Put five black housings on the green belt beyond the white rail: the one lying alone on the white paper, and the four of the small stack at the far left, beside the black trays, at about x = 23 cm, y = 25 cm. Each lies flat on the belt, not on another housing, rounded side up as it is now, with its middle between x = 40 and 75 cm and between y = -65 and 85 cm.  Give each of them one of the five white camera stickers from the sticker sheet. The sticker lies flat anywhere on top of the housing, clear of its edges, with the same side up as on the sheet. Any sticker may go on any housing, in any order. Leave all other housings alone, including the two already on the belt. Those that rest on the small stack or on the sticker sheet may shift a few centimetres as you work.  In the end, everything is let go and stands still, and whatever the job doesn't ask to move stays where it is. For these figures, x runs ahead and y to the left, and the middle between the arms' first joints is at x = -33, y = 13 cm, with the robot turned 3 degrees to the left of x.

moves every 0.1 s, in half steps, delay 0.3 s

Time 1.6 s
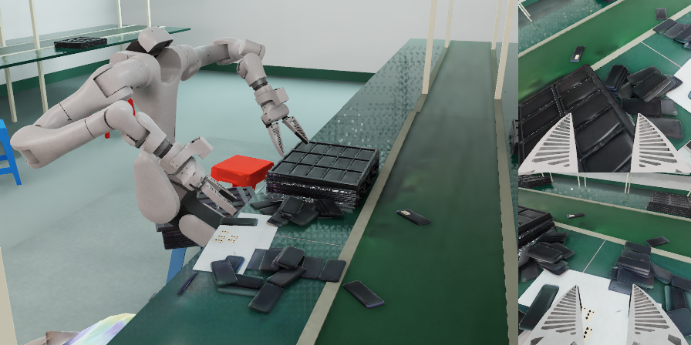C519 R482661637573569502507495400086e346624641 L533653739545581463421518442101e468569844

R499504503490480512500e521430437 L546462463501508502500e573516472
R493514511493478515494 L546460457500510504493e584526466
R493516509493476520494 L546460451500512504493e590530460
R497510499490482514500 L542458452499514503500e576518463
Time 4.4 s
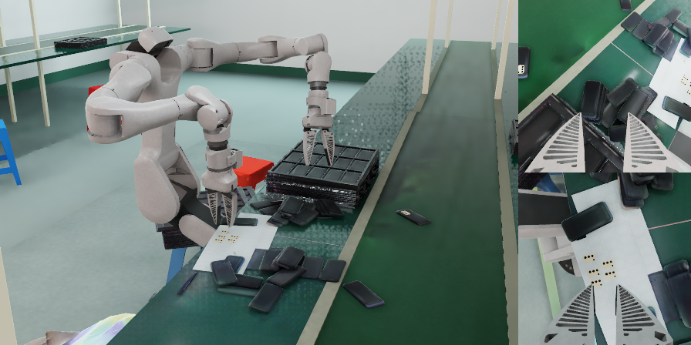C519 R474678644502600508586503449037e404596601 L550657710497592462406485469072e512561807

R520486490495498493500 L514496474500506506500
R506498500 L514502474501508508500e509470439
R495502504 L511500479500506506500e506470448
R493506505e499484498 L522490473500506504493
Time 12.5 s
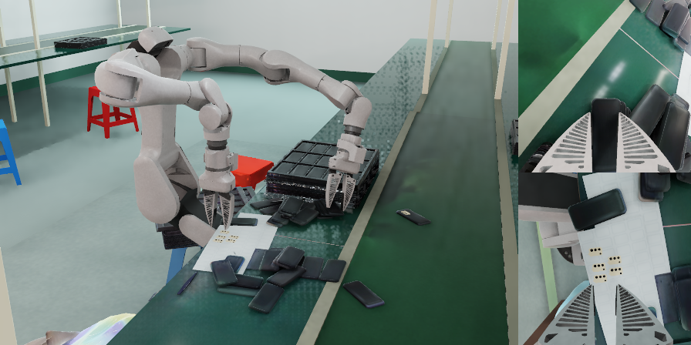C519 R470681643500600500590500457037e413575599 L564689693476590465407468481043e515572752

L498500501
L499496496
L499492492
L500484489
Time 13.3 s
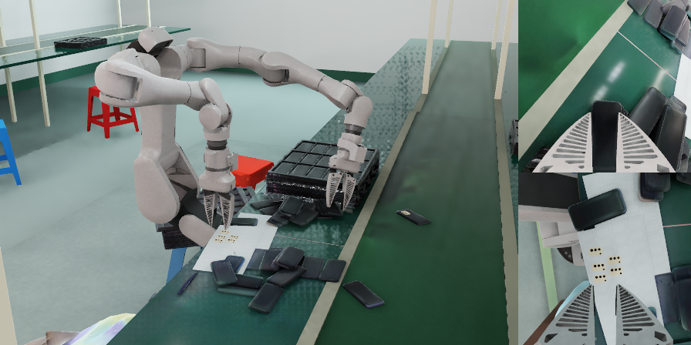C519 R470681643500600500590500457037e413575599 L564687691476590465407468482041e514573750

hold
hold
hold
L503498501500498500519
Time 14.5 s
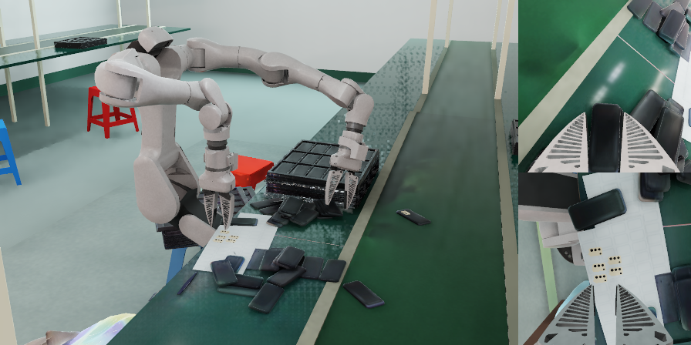C519 R470681643500600500590500457037e413575599 L564685690476591465407468482059e513573748

hold
hold
hold
hold
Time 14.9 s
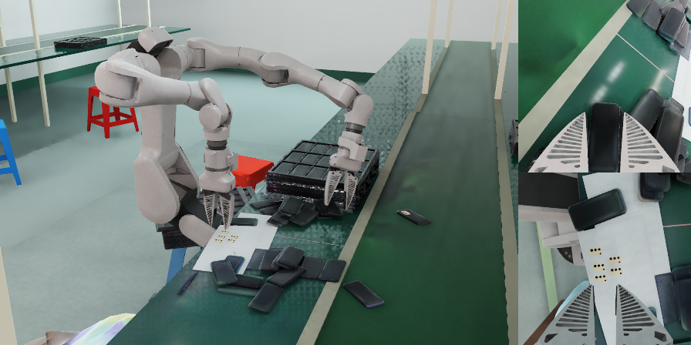C519 R470681643500600500590500457037e413575599 L564686690476590465407468482059e514573748

hold
hold
L499502503
L498506507500502500500
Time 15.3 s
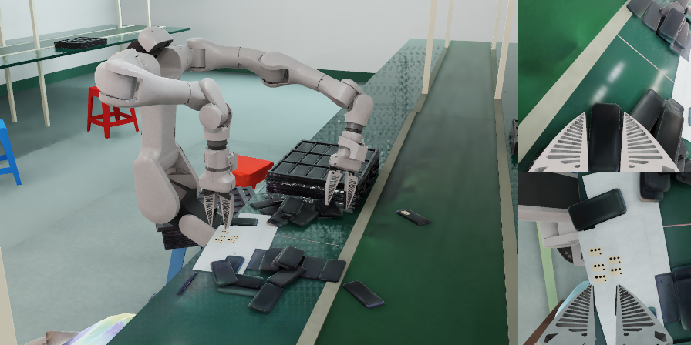C519 R470681643500600500590500457037e413575599 L564686690476591465407468481059e514573749

L498504507500504500500
L498504505
L498504505500504500500
L498504505
L497504503500504500500
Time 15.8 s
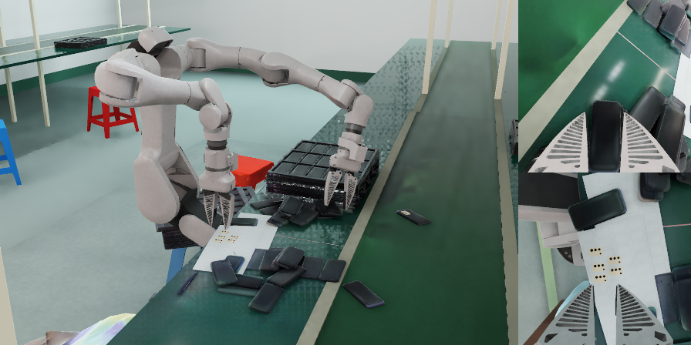C519 R470681643500600500590500457037e413575599 L564687692475591466407468482059e514573750

L497504503
L497504503
L499504503500504500500
L501502502
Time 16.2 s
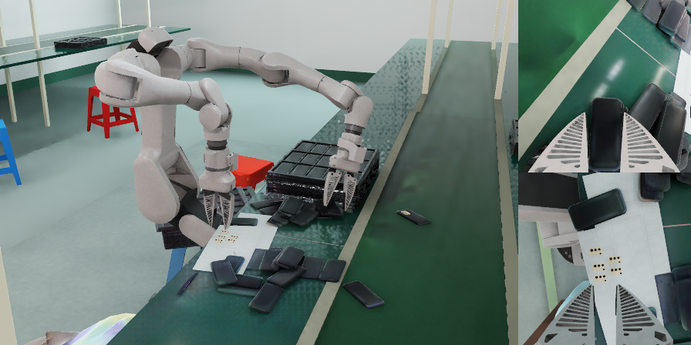C519 R470681643500600500590500457037e413575599 L563688693475591466407468484059e515574750

Le501496504
L495502498e502494506
L493504498
L499502498
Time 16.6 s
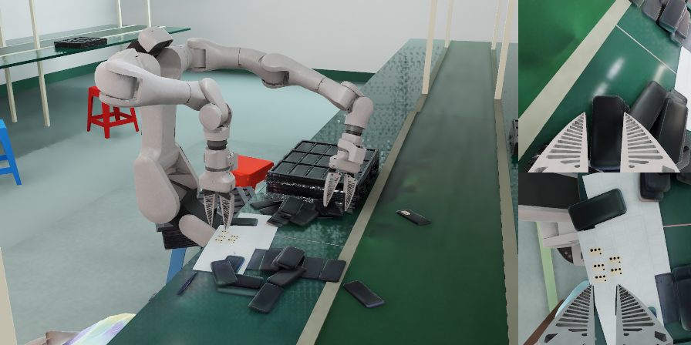C519 R470681643500600500590500457037e413575599 L564688693475591467406469486059e514574750

L500500496
L500502494
L497504493
L496504495
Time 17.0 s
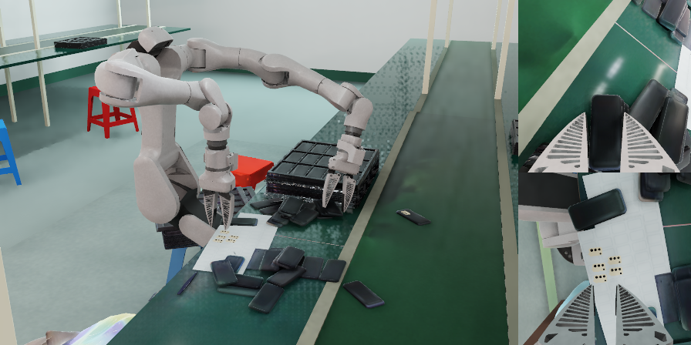C519 R470681643500600500590500457037e413575599 L563689694474591467406468485059e515575750

L496500495
L499500496
L499500496
L499498496
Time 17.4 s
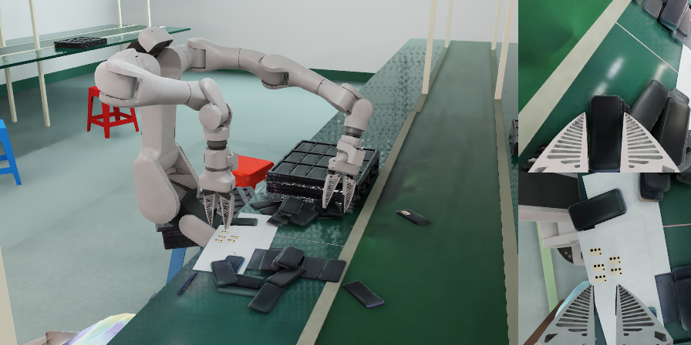C519 R470681643500600500590500457037e413575599 L563690693474591467406468485059e514575750

L499498496
hold
hold
hold
hold
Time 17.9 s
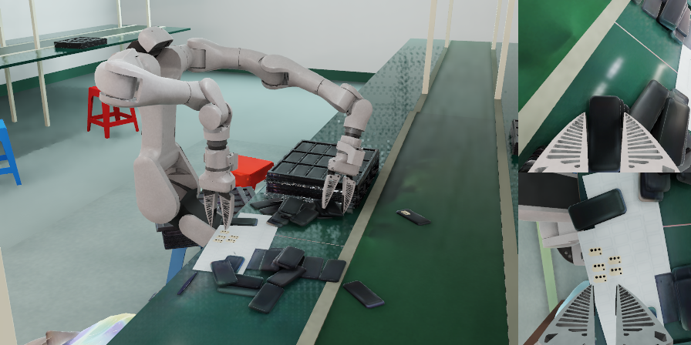C519 R470681643500600500590500457037e413575599 L562690693474591467406468486059e514575750

hold
L500502500
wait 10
L500502500
hold
hold
hold
hold
hold
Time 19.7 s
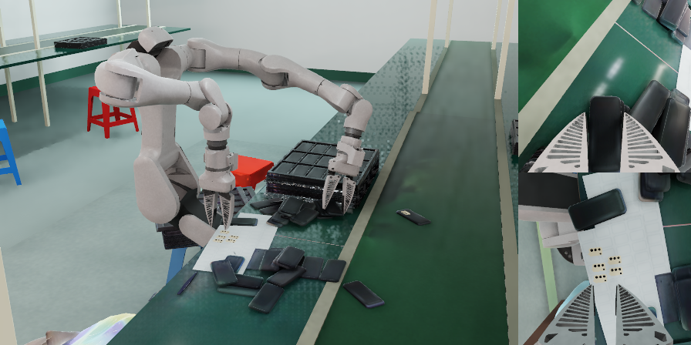C519 R470681643500600500590500457037e413575599 L562690693474591467406468486059e514576749

hold
L500502500
hold
hold
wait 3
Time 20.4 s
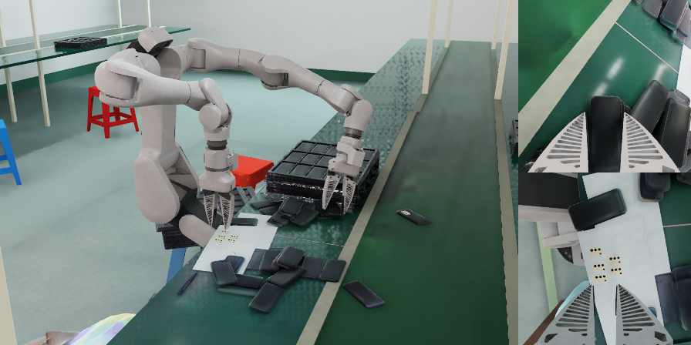C519 R470681643500600500590500457037e413575599 L562691693474591467406468486059e514576749

L500502500
hold
hold
hold
hold
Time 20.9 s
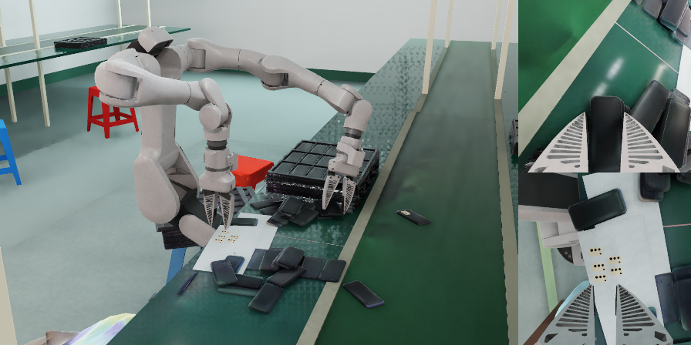C519 R470681643500600500590500457037e413575599 L562691693474591467406468486059e514576749

Le503496507
L500502500e502498506
L496504501
hold
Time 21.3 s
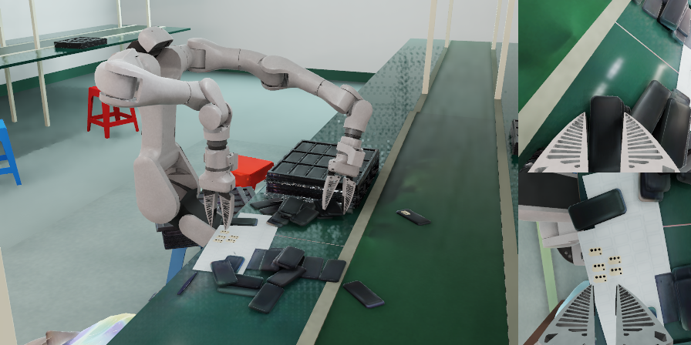C519 R470681643500600500590500457037e413575599 L563691693474591467406469486059e514576749

hold
hold
L501502502500500500495e504496509
L501502502500500500495e504496509
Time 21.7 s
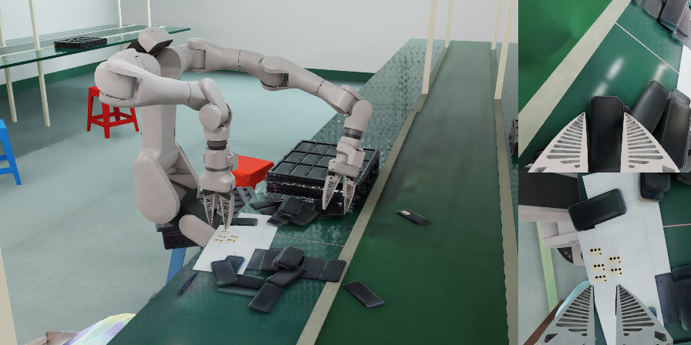C519 R470681643500600500590500457037e413575599 L563691693474591467406468486060e514576750

L499502503500500500492
L501502504501500497492
L503500503501500497492
L505500502502500499492e497500493
L505502502502500499495e495502487
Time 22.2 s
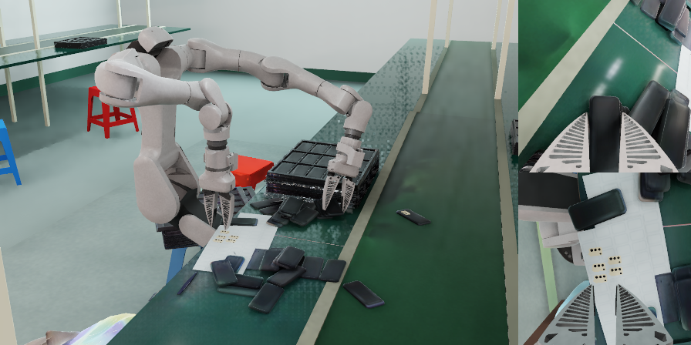C519 R470681643500600500590500457037e413575599 L562691692474591466406468487052e515576750

L504502500499500498506
L506498498
L505496496e495500487
L506492493e491502476
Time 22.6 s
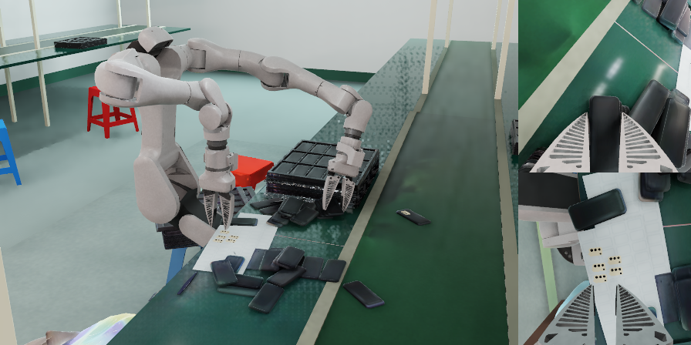C519 R470681643500600500590500457037e413575599 L562691693474591467406468486052e515576750

L508486488
L508480482
L505476479
L500484483
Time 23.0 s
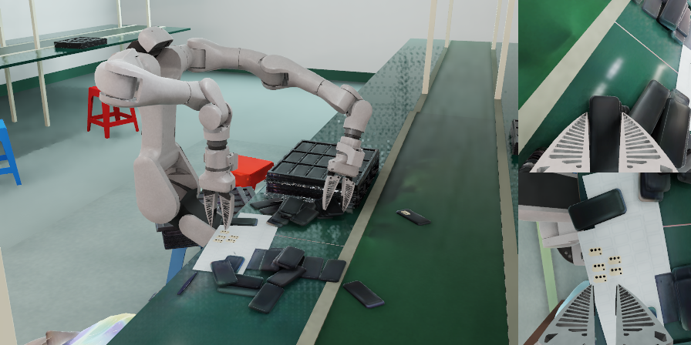C519 R470681643500600500590500457037e413575599 L562691693474591467406468486052e514576749

L499492492
L499496496
L499498496
L499498496
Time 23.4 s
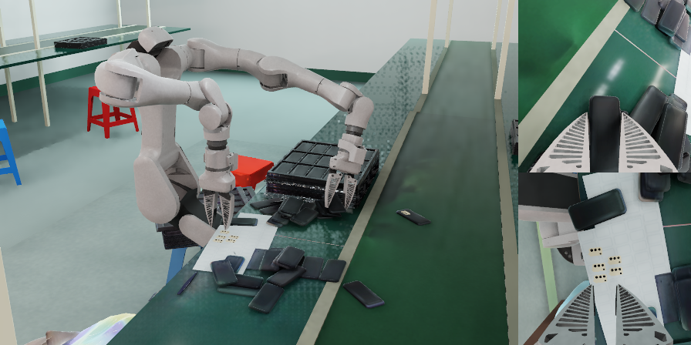C519 R470681643500600500590500457037e413575599 L563688690475591467406469486052e512576745

L499496496
L499496496
hold
hold
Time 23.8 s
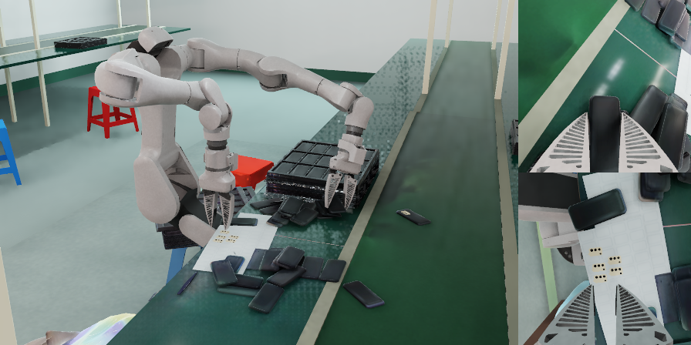C519 R470681643500600500590500457037e413575599 L563688690475591467406469486052e512576744

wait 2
L508494493499494498500
L514488486498488494500
L522482483497484493500e523456555
L524478491499486492500
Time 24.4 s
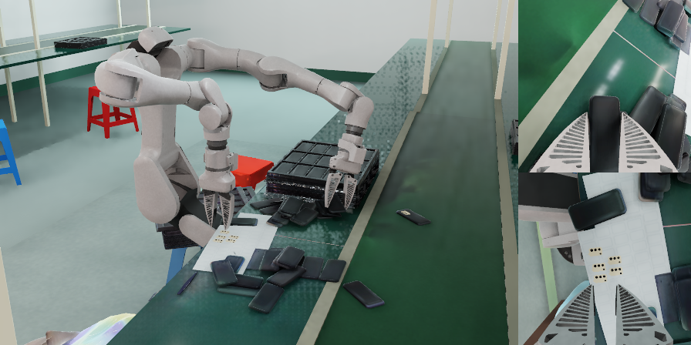C519 R470681643500600500590500457037e413575599 L563687690475591467406469486052e512575745

L519484493500488494500
L519488493498488494500
L527490492497486493500
L529492493499484492500
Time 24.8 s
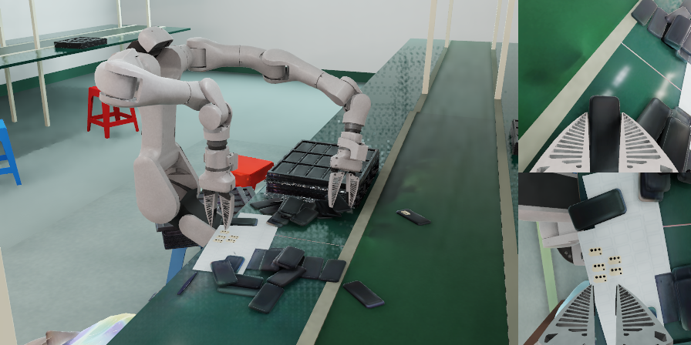C519 R470681643500600500590500457037e413575599 L567685686483591463406474478052e516570753

L529492491499484492500
L523492493497486493500
L525498497498488494500
L527502503500486494500
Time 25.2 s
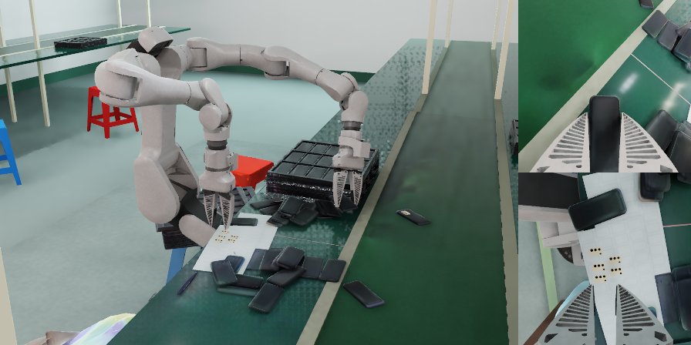C519 R470681643500600500590500457037e413575599 L572683683492591460407479469052e517568758

L529504498500484494500
L525504499498486494500
L527506498497486493500
L528506500499486492500
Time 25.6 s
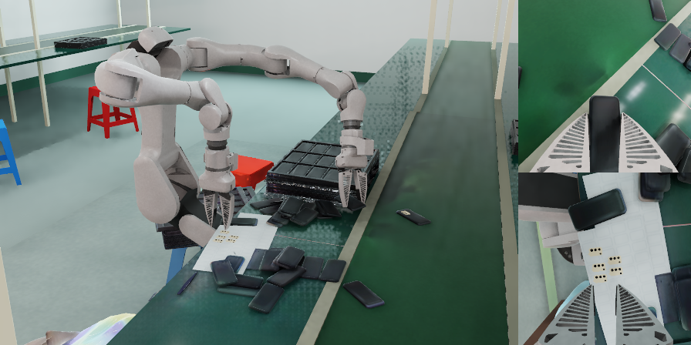C519 R470681643500600500590500457037e413575599 L577682681500591458409482462052e518567761

L526506501500486494500
L525504499498486494500
L527506498498486494500
L527506498500486494500
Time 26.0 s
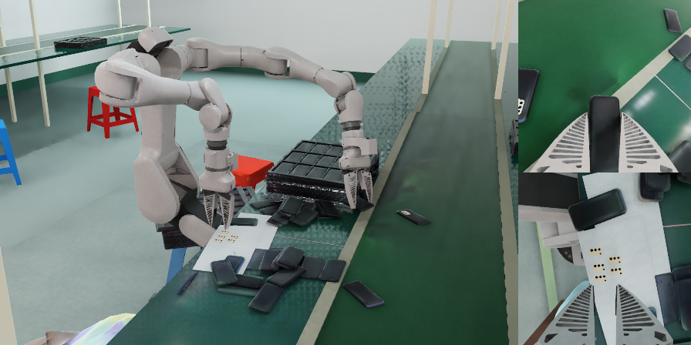C519 R470681643500600500590500457037e413575599 L584682680510590457413487453052e519569764

L528504496497486493500
L527502492497486493500
L526506496498486494500
L526504495498486494500
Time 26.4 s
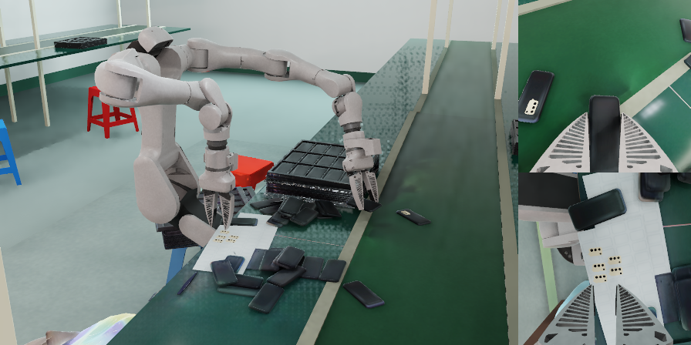C519 R470681643500600500590500457037e413575599 L590682679518588457417490445052e519570766

L528504494497486493500e500524506
L528504494497488493500e500524506
L525512499500488494500
L527508498499486492500
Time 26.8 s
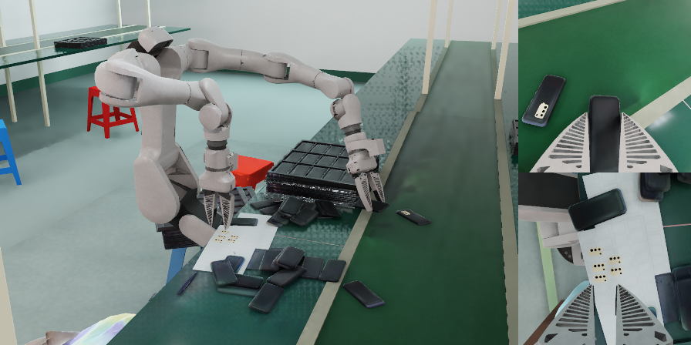C519 R470681643500600500590500457037e413575599 L596682677527586457422493438052e519573767

L527504492497486493500
L525506493498486494500
L527506492498486494500
L526506490497488493500
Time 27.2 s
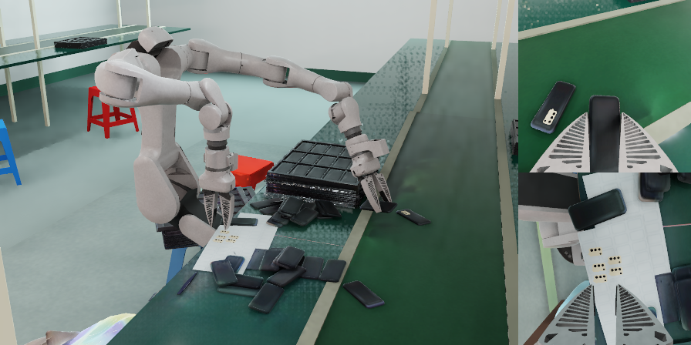C519 R470681643500600500590500457037e413575599 L602682676536584459428497431052e519577767

L524508491497488493500
L522508492498488494500
L517514489499492498500
L515520488
